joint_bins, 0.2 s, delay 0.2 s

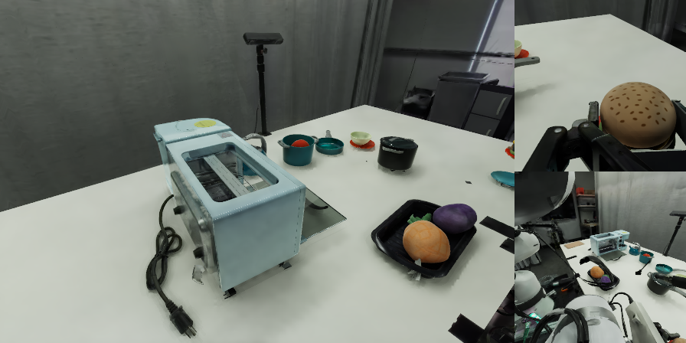R joints -48 16 -15 -147 137 117 16, 355 -445 124, 86 -41 -30, -43 -90 0, 68. Camera 272 563 457, 70 -49 -52, -59 -81 -3

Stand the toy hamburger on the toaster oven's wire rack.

128 128 127 128 128 128 128 84
